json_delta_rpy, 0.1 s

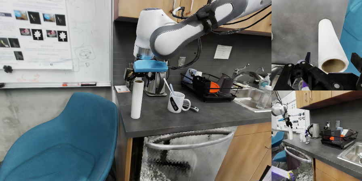R 607 207 175, 25 -10 -96, 36 93 -1, 88. Camera 109 584 408, 75 -55 -38, -57 -82 7

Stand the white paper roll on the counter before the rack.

{"arm": {"position": {"x": -0.5, "y": -0.8, "z": 0.4}, "rotation": {"roll": -0.2, "pitch": -0.2, "yaw": 0.0}, "grip": 0.54}}
